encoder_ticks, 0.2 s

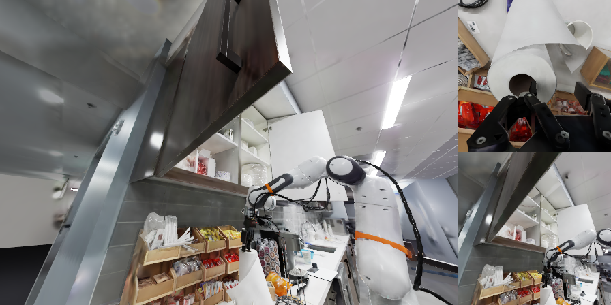R joints -8 -12 4 -130 5 130 -16, 532 -24 299, 19 4 -98, -14 99 1, 57. Camera 50 755 483, 58 -71 40, -79 -62 4
1961,1915,2092,571,2107,3526,1871,57

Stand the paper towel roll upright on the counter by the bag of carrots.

1957,1810,2085,578,2103,3426,1873,88
